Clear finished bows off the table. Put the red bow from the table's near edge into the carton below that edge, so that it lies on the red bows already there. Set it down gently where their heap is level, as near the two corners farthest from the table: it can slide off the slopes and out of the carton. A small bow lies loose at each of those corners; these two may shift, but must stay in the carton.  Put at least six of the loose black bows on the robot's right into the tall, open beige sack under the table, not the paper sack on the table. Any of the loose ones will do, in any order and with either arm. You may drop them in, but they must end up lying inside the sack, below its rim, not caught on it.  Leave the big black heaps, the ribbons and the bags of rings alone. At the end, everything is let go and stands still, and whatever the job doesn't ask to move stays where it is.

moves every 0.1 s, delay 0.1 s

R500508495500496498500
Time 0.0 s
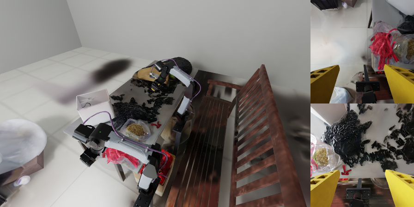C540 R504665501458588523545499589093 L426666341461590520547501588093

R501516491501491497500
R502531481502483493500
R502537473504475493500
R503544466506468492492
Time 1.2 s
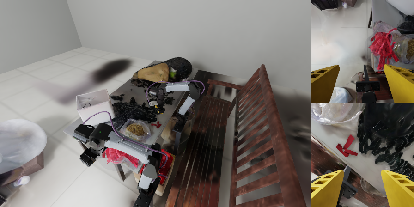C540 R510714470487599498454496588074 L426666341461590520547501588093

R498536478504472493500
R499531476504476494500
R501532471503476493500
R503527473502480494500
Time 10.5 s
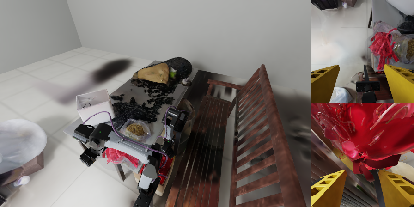C540 R531787409499600501443499582065 L426666341461590520547501588093

hold
R500490500
R500481500
R500469501
R501458501
R504444505
R508435511504500498500
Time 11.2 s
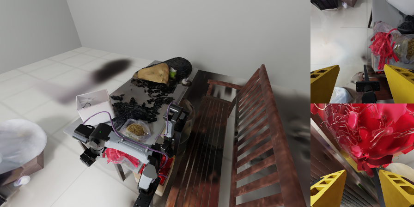C540 R529777405496600496443501582065 L426666341461590520547501588093

R511423516506500497500
R513416519507500496500
R515413521508500495500
R514411519509500494500
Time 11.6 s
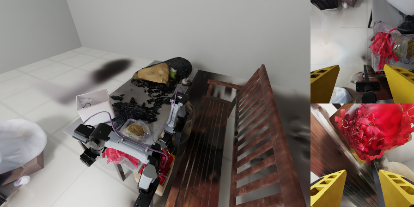C540 R528752403494600493443502582065 L426666341461590520547501588093

R513415526509500494500
R512419535510500494500
R505436557510511493500
R498449572509521493500
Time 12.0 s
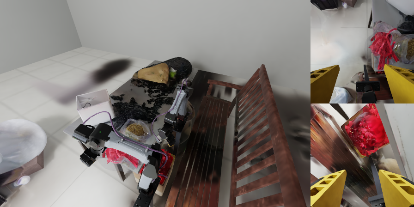C540 R526726406494600494446502584065 L426666341461590520547501588093

R491466586507527493500
R489474589506528494500
R488480587504527495500
R490484585503525495500
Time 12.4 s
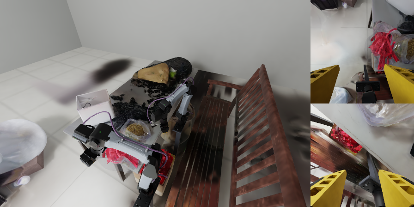C540 R516718433496600500483500599065 L426666341461590520547501588093

R493487583502523496500
R494487580501523498500
R496488579500523499500
R498491578500523499500
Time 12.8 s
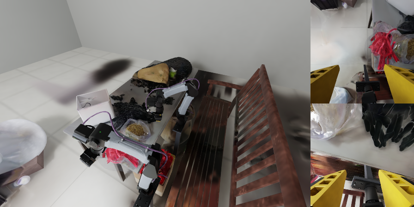C540 R510715466498600502525499597065 L426666341461590520547501588093

R504497578500523497508
R507500577499523498508
R510502577500524499509
R510504577501524501505
